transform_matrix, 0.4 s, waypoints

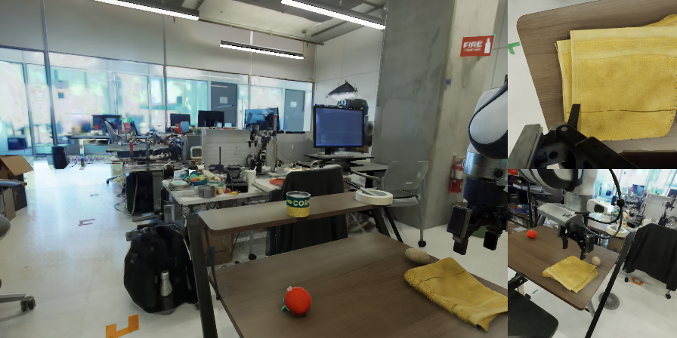R 546 -150 110, 0 1 -100, 11 99 1, 89. Camera 252 513 379, 90 -40 -18, -40 -92 3
matrix: -0.994 0.110 0.000 0.546 0.110 0.994 0.010 -0.150 0.001 0.010 -1.000 0.110; gripper: 0.089

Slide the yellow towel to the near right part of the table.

matrix: -0.994 0.108 -0.002 0.537 0.108 0.994 0.000 -0.152 0.002 0.000 -1.000 0.120
